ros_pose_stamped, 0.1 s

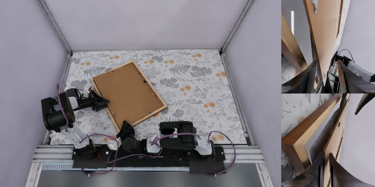R 156 134 42, 73 61 -29, 29 10 95, 11. L 281 244 59, 45 -82 -36, 18 -31 93, 39. Camera -158 19 959, 49 2 -87, 1 -100 -2
right_pose: {position: {x: 0.1562, y: 0.1335, z: 0.0420}, orientation: {x: 0.380, y: 0.708, z: 0.552, w: 0.222}}
right_gripper: {position: 0.0109}
left_pose: {position: {x: 0.2811, y: 0.2438, z: 0.0594}, orientation: {x: 0.798, y: 0.210, z: 0.139, w: 0.547}}
left_gripper: {position: 0.0393}

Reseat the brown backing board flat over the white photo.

right_pose: {position: {x: 0.1563, y: 0.1340, z: 0.0423}, orientation: {x: 0.381, y: 0.708, z: 0.553, w: 0.221}}
right_gripper: {position: 0.0082}
left_pose: {position: {x: 0.3048, y: 0.2437, z: 0.0548}, orientation: {x: 0.809, y: 0.222, z: 0.136, w: 0.527}}
left_gripper: {position: 0.0398}
